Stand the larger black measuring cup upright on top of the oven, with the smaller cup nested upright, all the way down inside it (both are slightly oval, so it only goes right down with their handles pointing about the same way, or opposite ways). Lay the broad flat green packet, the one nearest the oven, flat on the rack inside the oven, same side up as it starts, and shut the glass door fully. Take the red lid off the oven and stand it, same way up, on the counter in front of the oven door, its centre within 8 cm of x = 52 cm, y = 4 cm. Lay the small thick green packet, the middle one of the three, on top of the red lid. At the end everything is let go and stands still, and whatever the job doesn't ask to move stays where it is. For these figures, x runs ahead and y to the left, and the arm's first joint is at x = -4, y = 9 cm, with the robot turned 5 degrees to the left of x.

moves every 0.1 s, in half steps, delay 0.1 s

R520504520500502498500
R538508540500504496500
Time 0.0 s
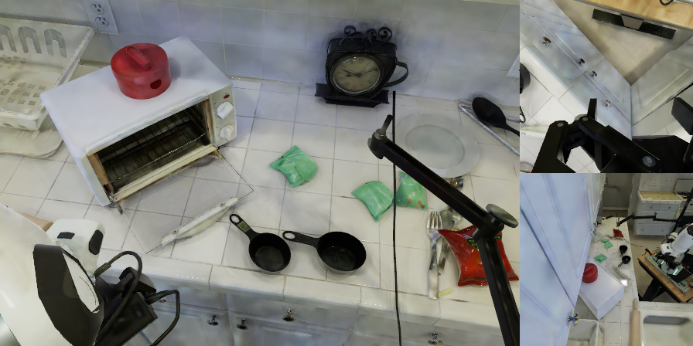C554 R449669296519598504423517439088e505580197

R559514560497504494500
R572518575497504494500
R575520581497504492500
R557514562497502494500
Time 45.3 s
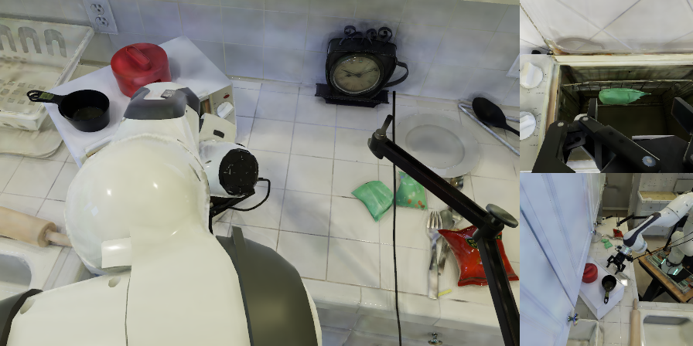C554 R453682391457567561418500442087e482572264

R564518477498500498470
R579520466498500498479
R590518456498498498480
R566508463500496498490
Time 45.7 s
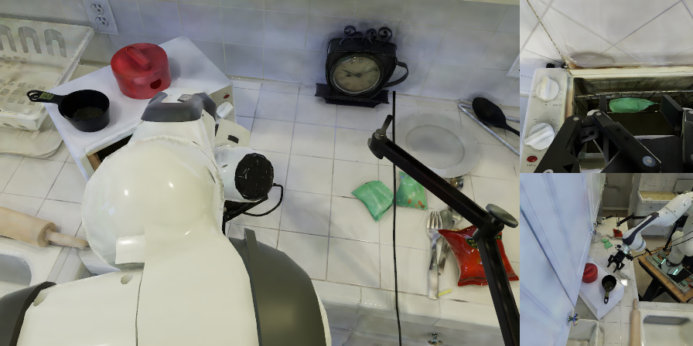C554 R462686390458568560417499444062e484572264

R564502459502496498477
R566500455502496498478
R575504450502494498481
R562500457502494498490
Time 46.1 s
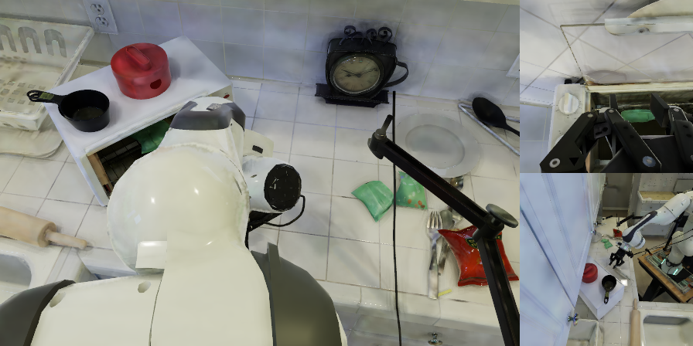C554 R473689385459570559417498444040e486571263

R566502457502494498477
R568504457502496498478
R577506452502496498481
R560502459504496498490
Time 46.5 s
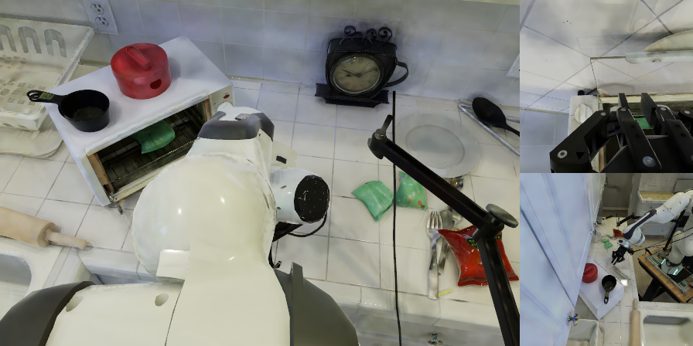C554 R482691381459571558417498444023e488571261

R557516464504494498486
R551532467504494498487
R541536470502494498490
R530554481
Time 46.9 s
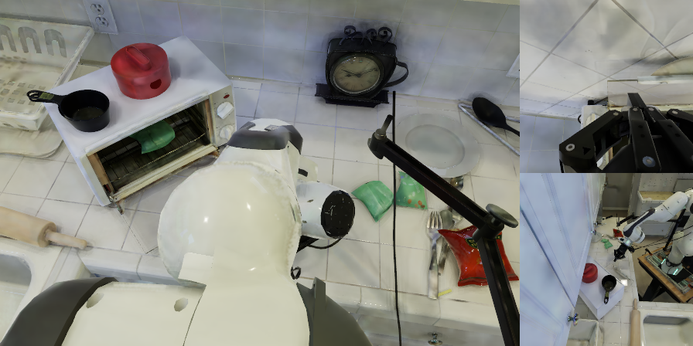C554 R492695376460571558417499444001e490571260

R517568490
R503572506
R494572521
R484548542506500499500
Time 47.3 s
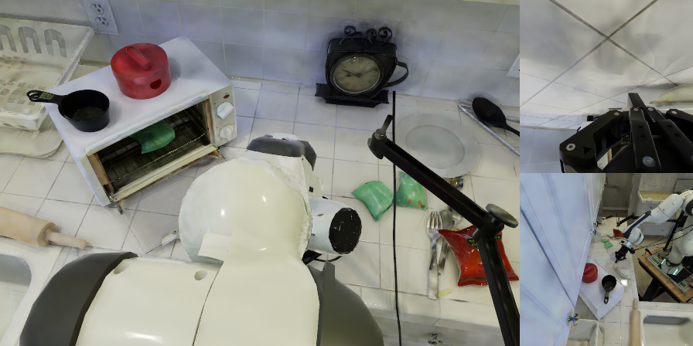C554 R494704372459572556418498443000e492572265

R476526561506500497500
R471494567506500497500
R471470565506500497500
R480444554506502495500
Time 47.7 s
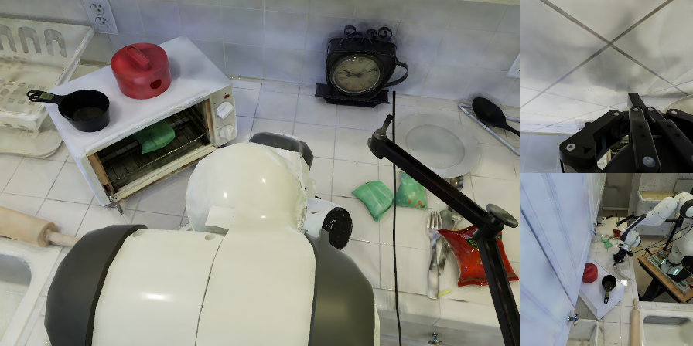C554 R491708378457571556419498441000e492575272

R488424541504504496500
R481394544
R472360557506502499500
R472370555508502499500
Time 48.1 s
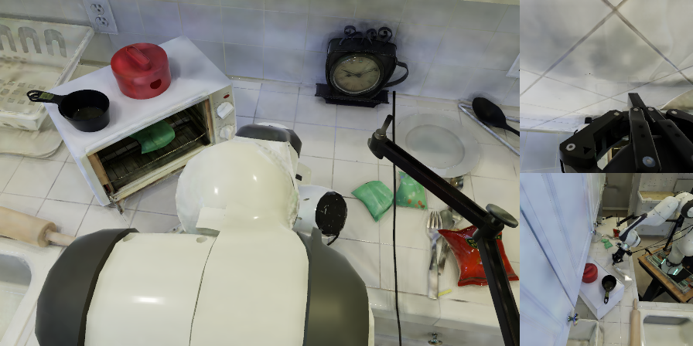C554 R490704380459573555419498441000e491574270

R459364565508502501500
R451368570508502501500
R441374585506502501500
R432378596506504499500
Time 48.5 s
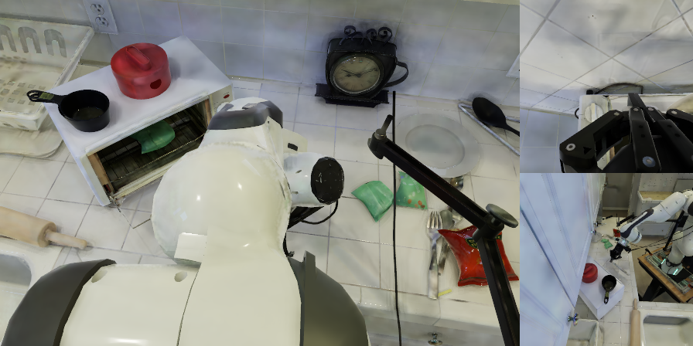C554 R486689387458572556419499441000e489572264

R428398600
R430416598
R439438587
R446456584
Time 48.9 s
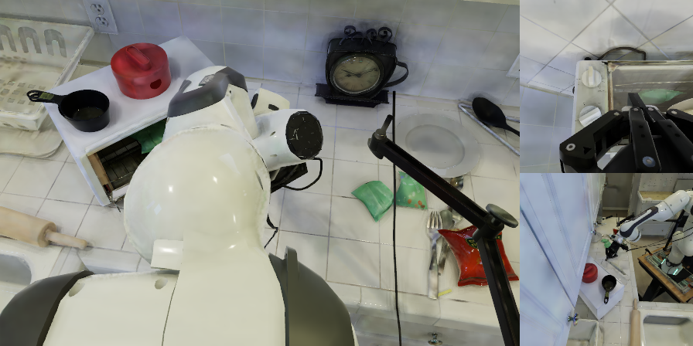C554 R478675398459572557419500442000e487572264

R454470579
R457478573
R466484562
R472488555
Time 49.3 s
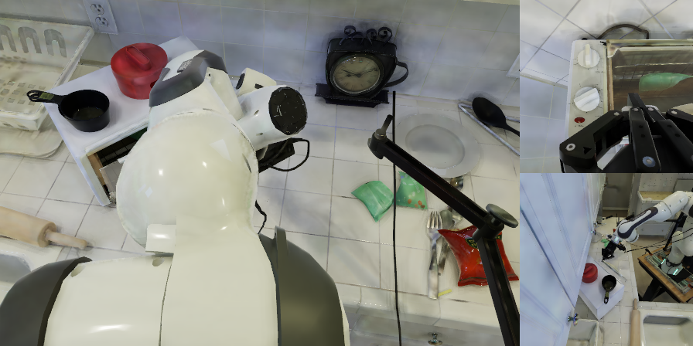C554 R472672405459571557419499442000e486573267

R475490551
R477490547
R479490544
R479492544
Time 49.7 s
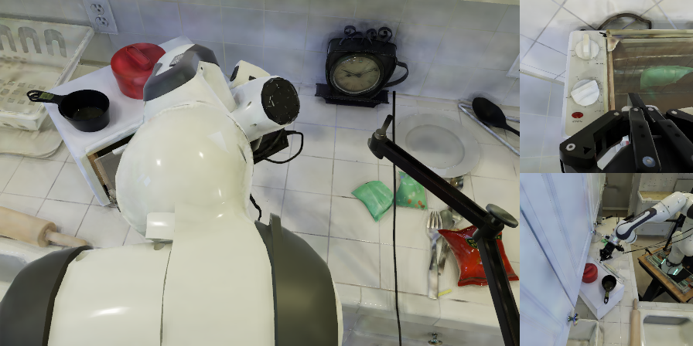C554 R469671409458571557419499442000e486574270

R480492542
R480492542
R484492538
R487492532
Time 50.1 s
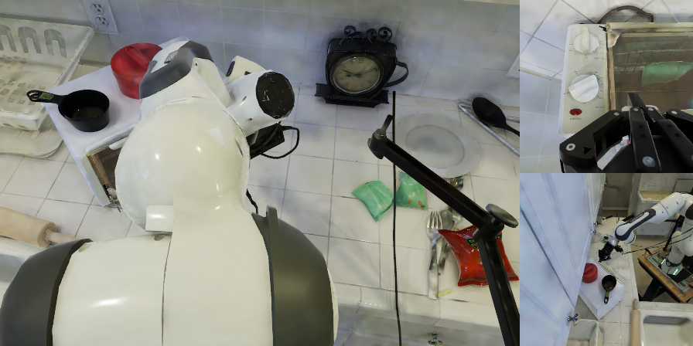C554 R468671412458571557419499442000e485575272

R491494527
R493494525
R492494523
R492492523
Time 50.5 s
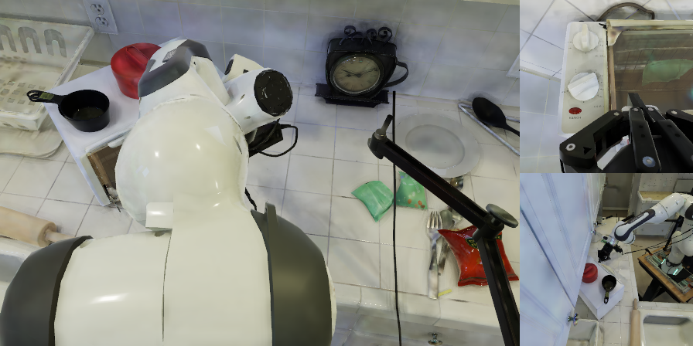C554 R467671413458571557419499442000e485575273

R494494521
R495494515
R495494515
R495494515
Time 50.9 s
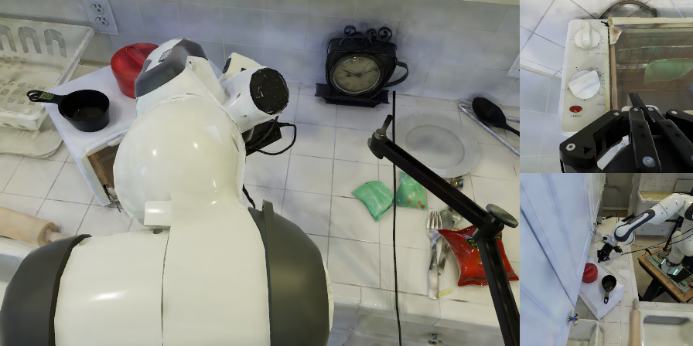C554 R467670414459571557418500442000e485575273

R495494515
R495494515
R495494515
R495494515
R495494515
R495494515
R495494515
R510480495
R522464478
R526426463506498503514
R527392449509496507513
R501368454513490513531
R477362458518486518522
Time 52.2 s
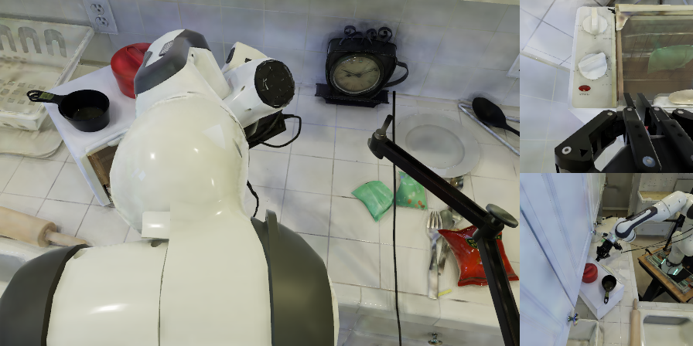C554 R469661414459568561418502443013e485574270

R450392469518486520536
R434422483520486522529
R427448496522486520520
R439470498518488514512
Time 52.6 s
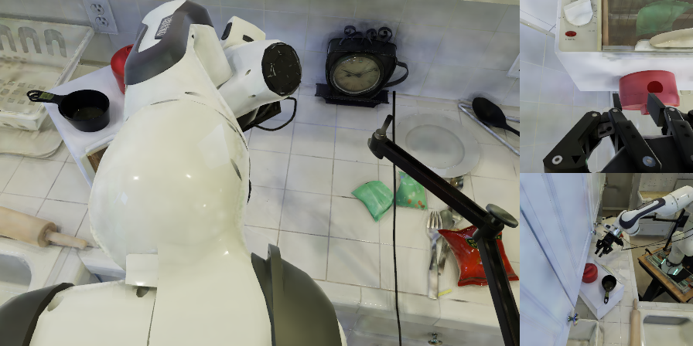C554 R464645413452560564420500440038e486571262

R446480504515488512514
R454484507515490510511
R459488510515492510511
R463490510513492509505
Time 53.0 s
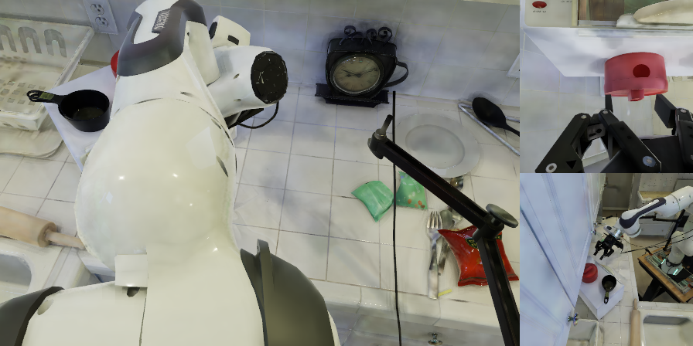C554 R454641414446552566422499437058e484571263

R469492509513492509500
R475492509511494507500
R479492506511494507500
R480492504511494505500
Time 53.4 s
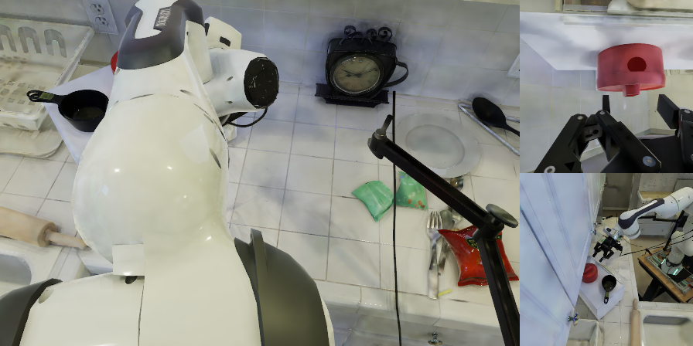C554 R449641416443548567423499436061e484572264

R480492504511494505500
R480492504511494505500
R484492502509494505500
R490494499509496505500
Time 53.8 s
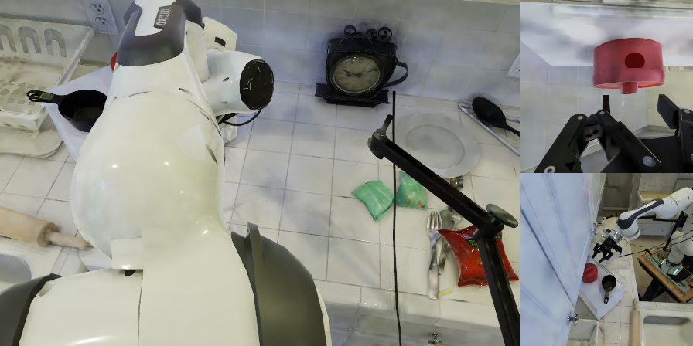C554 R447640417442546567424499435061e483572266

R496494498506496503500
R498494496506496503500
R500494496506496501500
R500494496506496501500
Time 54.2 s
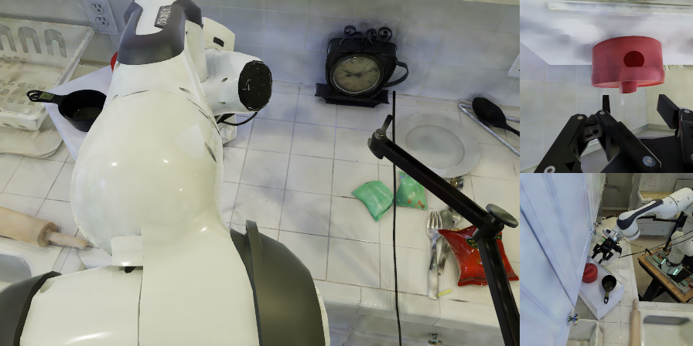C554 R446640418441545568424499435061e483573266

R500496496506496501500
R502496496
R506498495
R508500495
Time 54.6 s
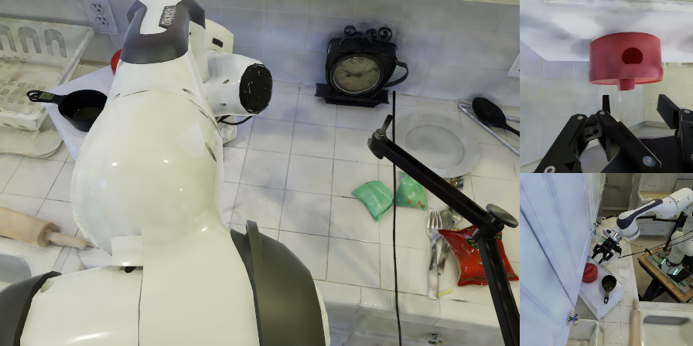C554 R445639418440542568425500434061e483573266

R506500495
R504502496
R501502494
R499502494
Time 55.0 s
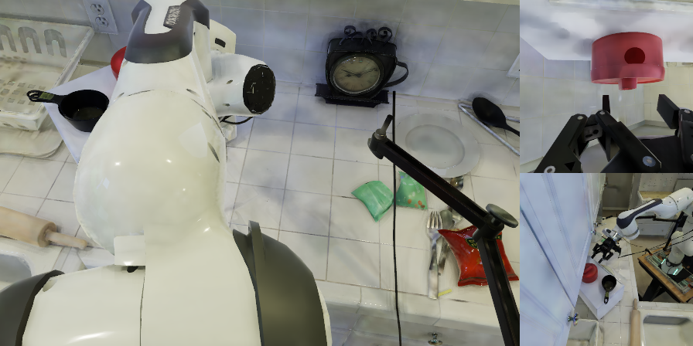C554 R446639418440542568425500433061e484573266

R499502494
R485506512
R471510527
R455516547
R441520567
R438524577
R444526580
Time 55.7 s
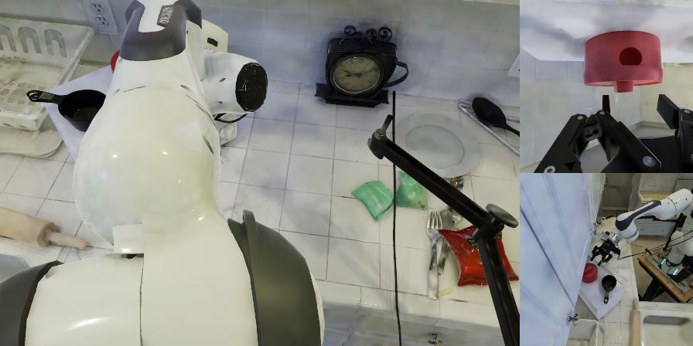C554 R441641420438542566427500432061e483574270

R454524575500506500500
R461520570500506500500
R474512555500508500500
R483506544500508500500
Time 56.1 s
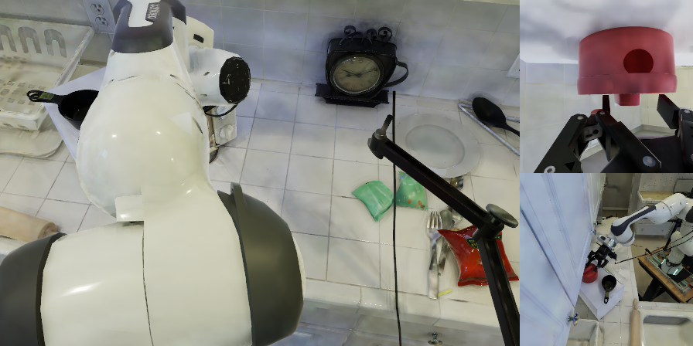C554 R434645427437542566428500431061e481578277

R489500533500508500460
R493498525500508500460
R494500523498506500460
R494502521498506498460
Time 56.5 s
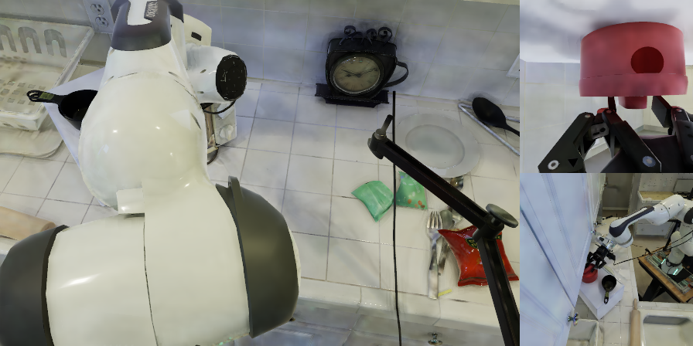C554 R433645429438542566427500432044e480579279

R492502517498506500461
R493504513498504500470
R497504506498502500478
R500502502498500500478
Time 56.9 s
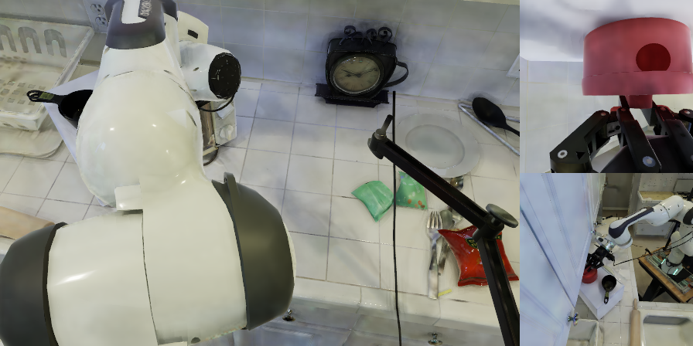C554 R432645431440542568425500433023e479580281

R502504500498500500478
R502504498
R504504498
R504504498
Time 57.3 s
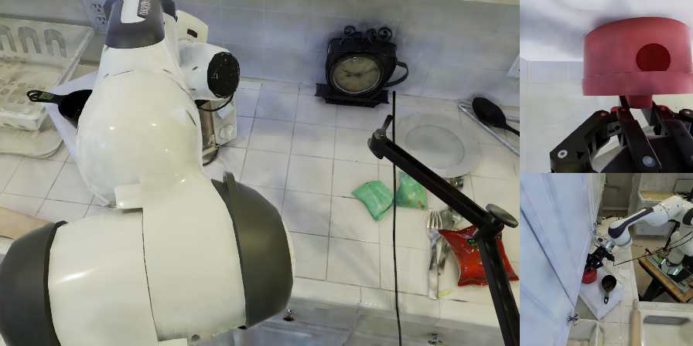C554 R432645432440542568425499434023e479580281

R502504498
R504484496
R504464496
R521462470
R539462446
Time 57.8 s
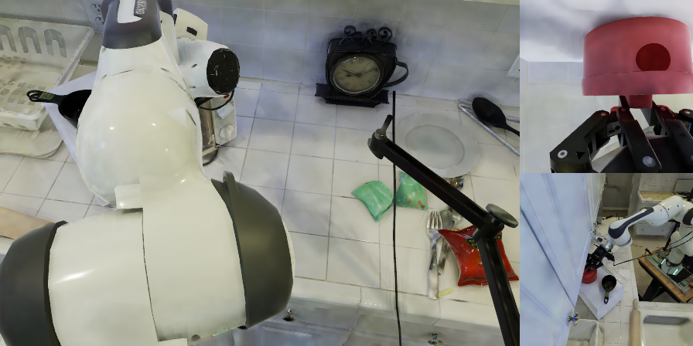C554 R432644432440543567425499434023e479580281

R551464426
R560470405
R561472391
R560474381504494502490
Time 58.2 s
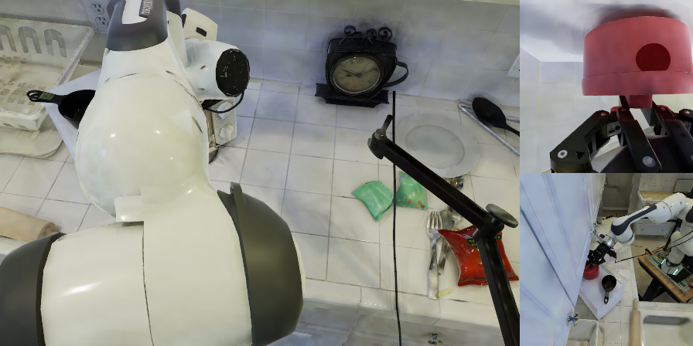C554 R439642427442544568424499435023e481577276

R544476399506494501490
R541476397506494503490
R543476395506492503490
R549476390506492503490
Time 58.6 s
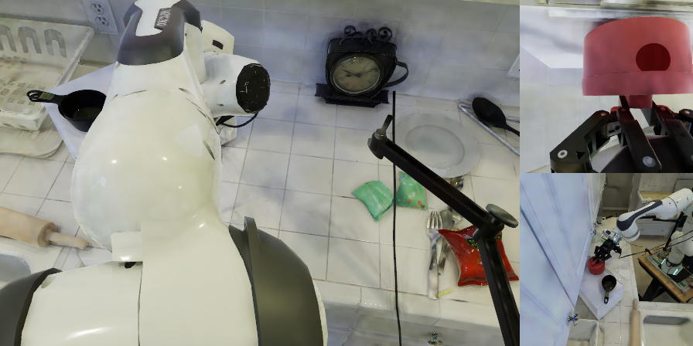C554 R446642417442546568424499435023e483572266

R540474405508494503490
R542474403508494503490
R544474399508494503490
R549476390508494503490
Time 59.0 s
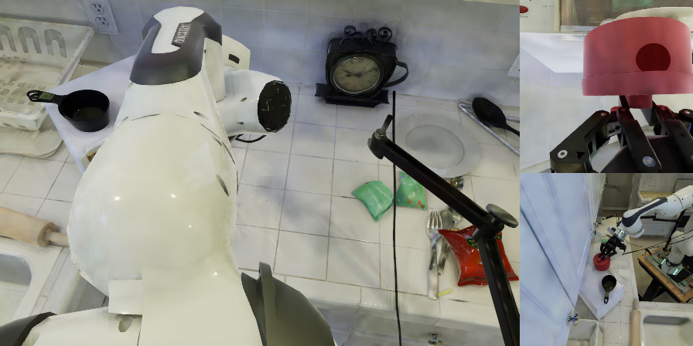C554 R453642407442546567424499435023e485570257

R539476407508494503490
R540476403508494503490
R542476399508492503490
R547480391508492501490
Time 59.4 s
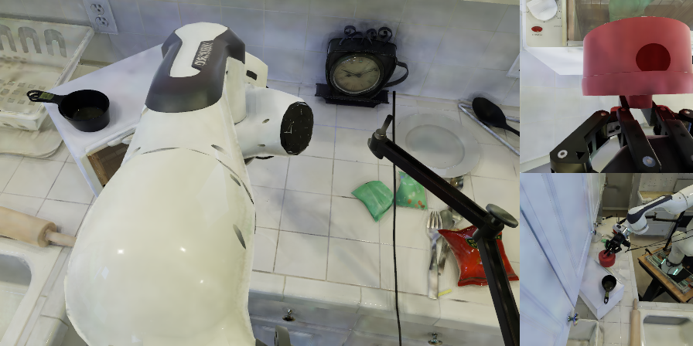C554 R460641397442545568424498436023e486568247

R538480405508492501490
R529500409508492501490
R521522411508492501490
R517538414508492499490
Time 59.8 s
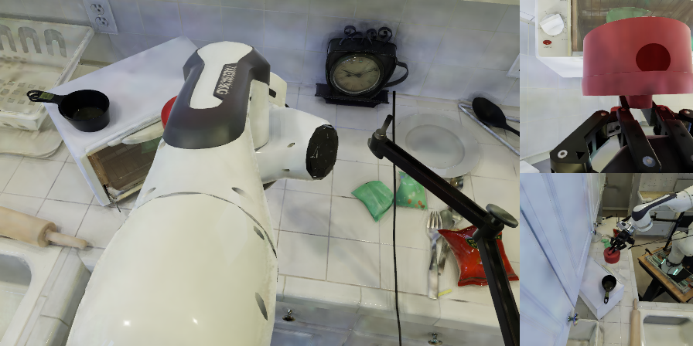C554 R467641389442545567424498435023e487567239

R507556429508492499490
R496562446508494501490
R486568459508494503490
R485548473508496503490
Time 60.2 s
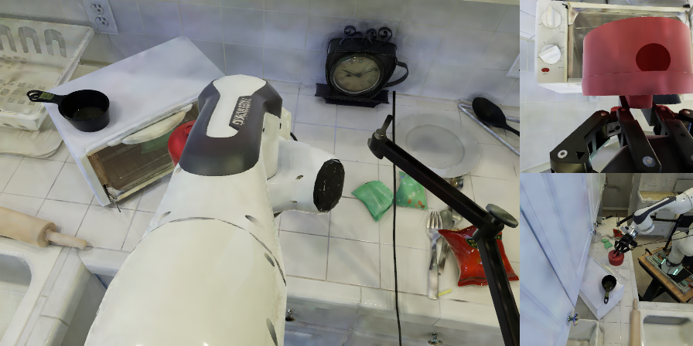C554 R469651380441548566425498434023e488567236

R484554482508496503490
R480558486510496503490
R478570486510496503490
R481556488508496503490
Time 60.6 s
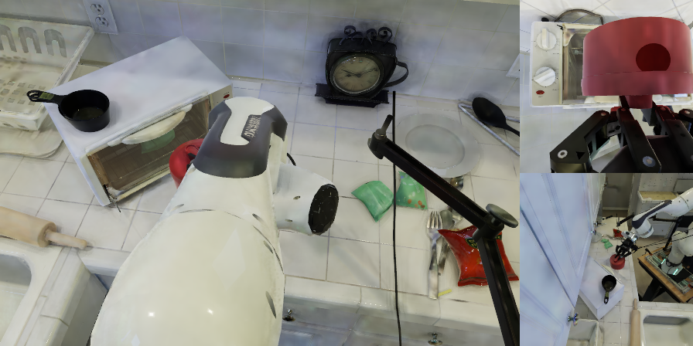C554 R468664377441548565425498433023e488567240

R481560490508498501490
R481560492508498501490
R479570490510498501490
R481552492510498501490
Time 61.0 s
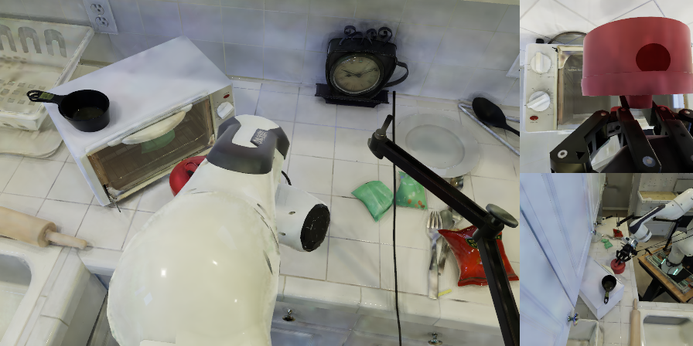C554 R466676375441550564426498433023e488568248

R483558492510498501490
R483560494510498501490
R485550495510498503490
R488542497510500503490
